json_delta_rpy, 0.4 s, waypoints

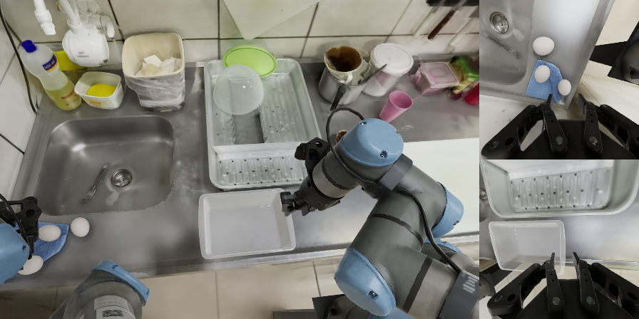R 268 -193 243, 0 15 -99, 0 -99 -15, 40. L 229 441 220, -9 16 -98, -96 -28 4, 56. Camera 72 0 871, 48 -10 -87, -10 -99 6

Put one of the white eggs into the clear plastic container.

{"right": {"position": {"x": 64.6, "y": -83.0, "z": 48.3}, "rotation": {"roll": -2.0, "pitch": 0.0, "yaw": 0.1}, "grip": 1.00}, "left": {"position": {"x": -8.4, "y": 9.3, "z": -60.7}, "rotation": {"roll": 0.8, "pitch": -2.6, "yaw": 4.5}}}
